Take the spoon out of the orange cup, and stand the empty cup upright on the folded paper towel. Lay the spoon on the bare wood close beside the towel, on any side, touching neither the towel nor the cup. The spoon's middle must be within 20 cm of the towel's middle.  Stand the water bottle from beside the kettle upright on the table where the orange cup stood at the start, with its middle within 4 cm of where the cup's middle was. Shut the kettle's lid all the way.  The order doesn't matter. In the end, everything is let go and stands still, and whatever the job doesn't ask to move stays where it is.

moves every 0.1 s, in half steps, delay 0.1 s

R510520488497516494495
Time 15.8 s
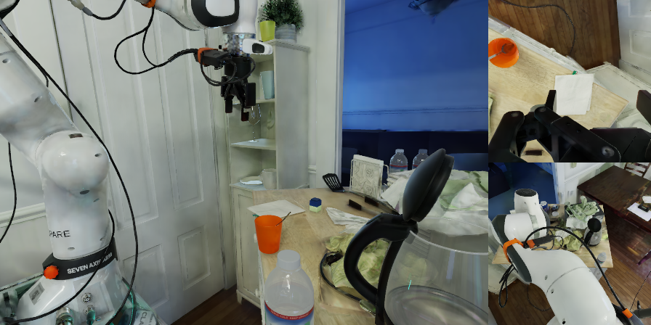C512 R494510442491597523448476582088e398443363

R520538476494530489495
R530556463489542482492
R531564454486548478495
R526566451486552476491
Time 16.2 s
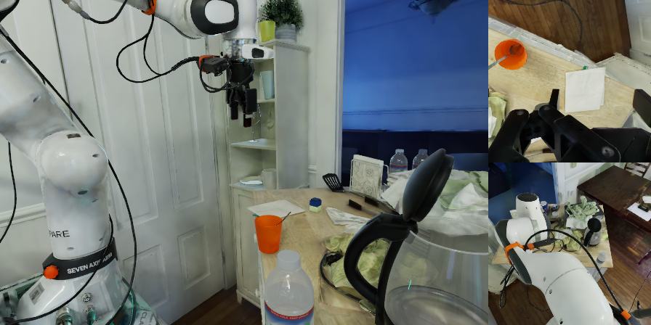C512 R498515440497598520459480589080e396443364

R524564449488552476495
R524562449488552476492
R526560447488552476500
R528560449488552476491
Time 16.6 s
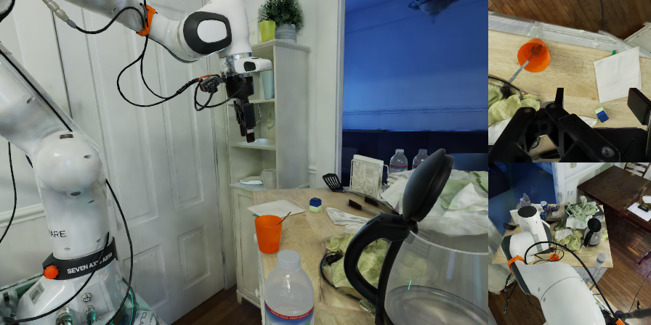C512 R503525434511599513482490598071e391444366

R528560449488552476495
R530560448488552476491
R530560448488552476495
R532562450488552476492
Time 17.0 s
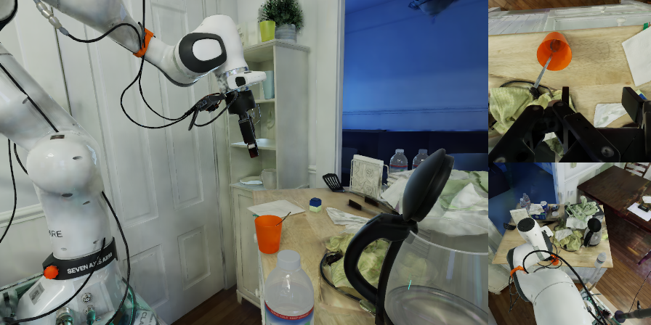C512 R507534428524597502508496600060e388444371

R535564452486552476495
R535564452486552478491
R537564453488552478500
R536560458489548480491
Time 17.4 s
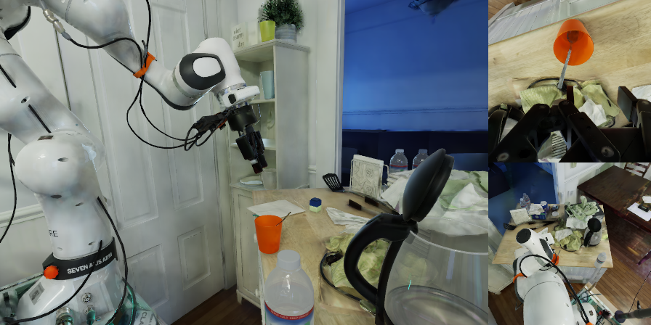C512 R511544421533594488534500594051e389443379

R533554464491542481495
R530544471491536485500
R521528480494524489500
R520522485496518490495
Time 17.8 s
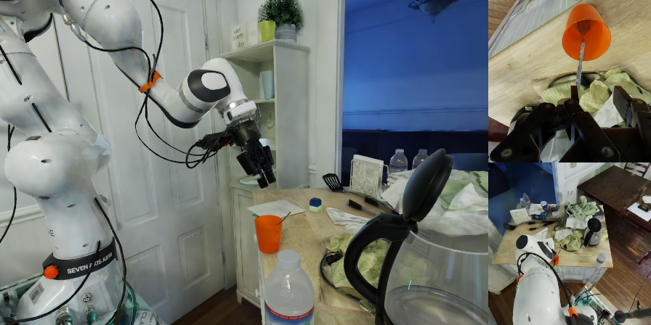C512 R515552415536590475553502585044e394442386

R520514487496516490495
R522512486496516490500
R520512489496514490500
R521512492497512492500
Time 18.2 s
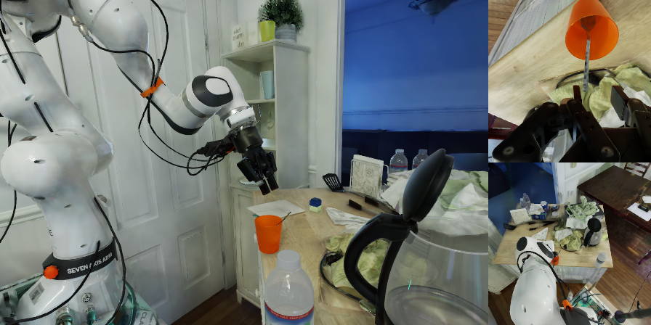C512 R516555413537588471561501580039e396442389

R521512492497512492500
R523512494497512492500
R522508496497510494500
R520504499499506496500
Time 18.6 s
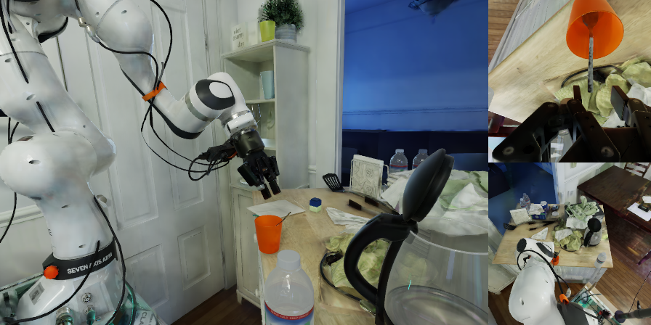C512 R517558411537587467565501576039e399442391

R516498501
R514496500
R514494500
R512494500
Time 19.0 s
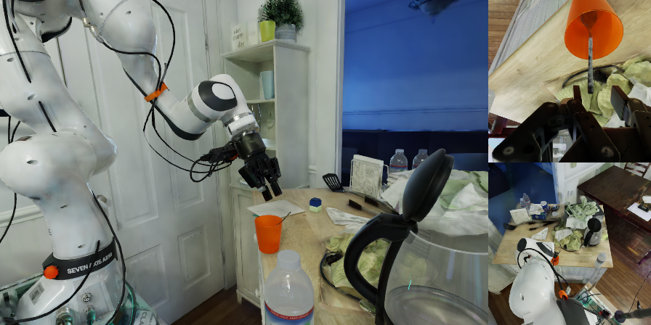C512 R518559411537587466567500574039e401441391

R510496500
R508498501
R504500501
hold
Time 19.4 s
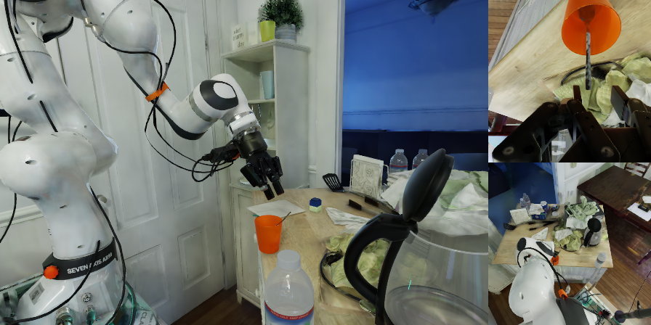C512 R519558411538586466567500574039e401441392

hold
hold
hold
R509524490500498498500
R517548483
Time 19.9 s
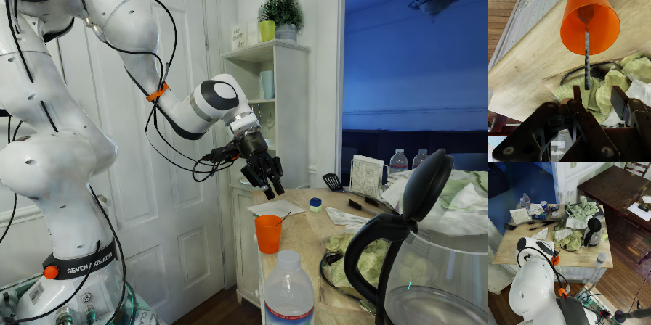C512 R519558411538586466567500574039e403441392

R524570474500498500500
R523586470
R518576477
R516560485
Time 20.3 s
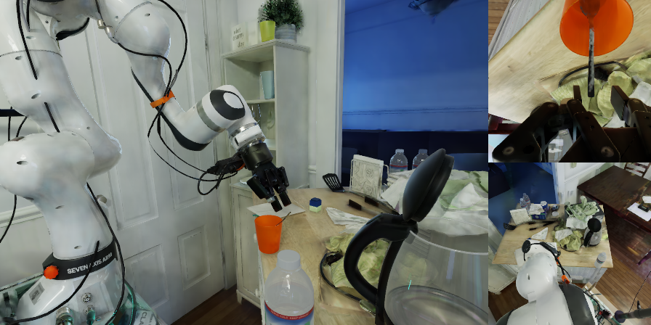C512 R523566407540585465566500575039e410441392

R513536496
R512520500
R509508503500498500460
R505502503500498500460
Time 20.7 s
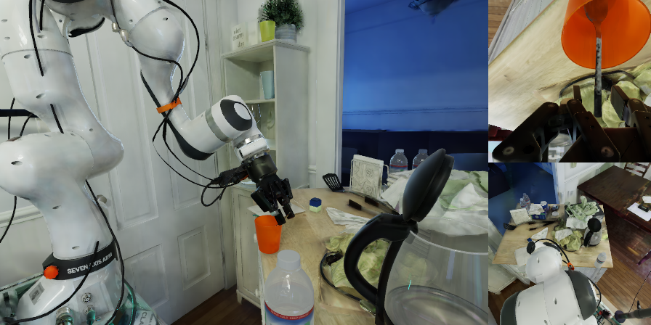C512 R525573405539586466566500575038e419441391

R500500502500500500464
R500500500500500500473
R500500500500500500483
R500500500500500500491
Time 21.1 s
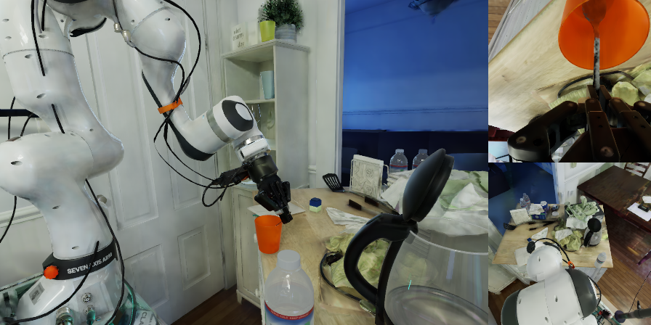C512 R525573406539586466566500575008e419441391

R500500500500500500491
R500500500500500500491
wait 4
R505468493
R512436488
R512400486
R508374485
R494360489
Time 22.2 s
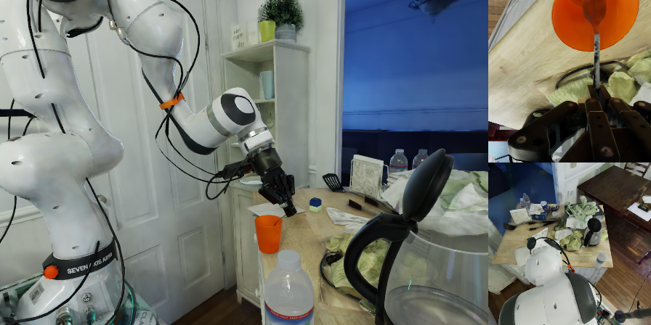C512 R529566405539586468566499575008e415441391

R485356492
R479396495
R477438498
R475476498
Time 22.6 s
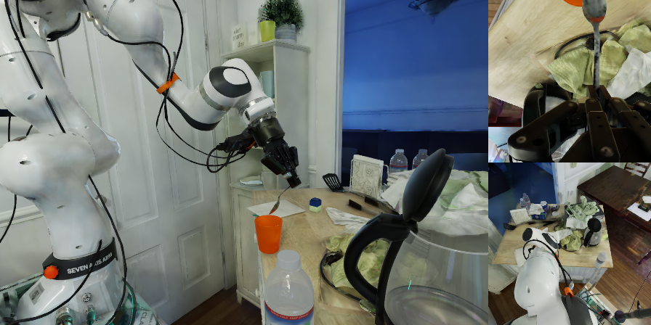C512 R530547404541585466566498575008e403441391

R477496498501498508491
R477502498501500508491
R479502497501500508491
R482500499
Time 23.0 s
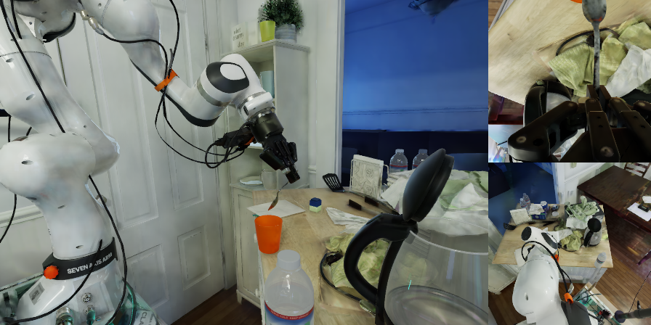C512 R529546404540585466566499575008e401441391

R486498498
R491496497
R493498497
R497500496
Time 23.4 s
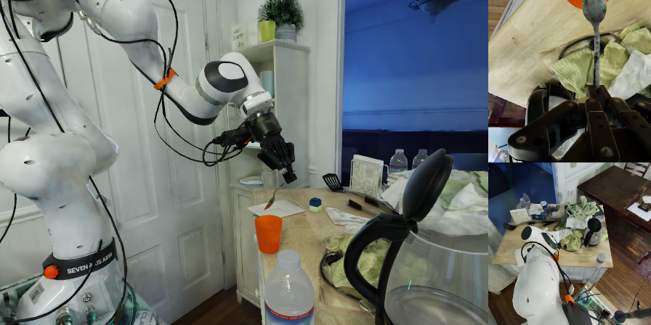C512 R528546404538586466566500575008e400441390

R498500498
hold
hold
hold
